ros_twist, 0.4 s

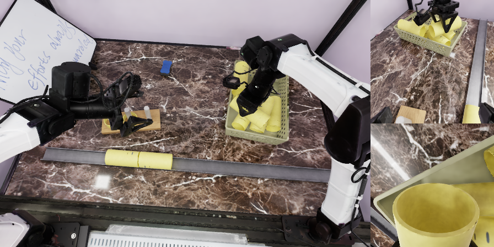R 367 -222 111, -9 8 -99, 73 -67 -12, 52. L 310 103 219, 27 -84 -47, -95 -31 1, 90. Camera 0 5 724, 45 -3 -89, -2 -100 2

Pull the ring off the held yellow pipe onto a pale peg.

right_twist: {linear: {x: 0.013, y: 0.100, z: 0.034}, angular: {x: 0.16, y: 0.16, z: -0.64}}
right_gripper: {position: 0.012}
left_twist: {linear: {x: 0.000, y: 0.000, z: 0.000}, angular: {x: 0.00, y: 0.00, z: 0.00}}
left_gripper: {position: 0.090}
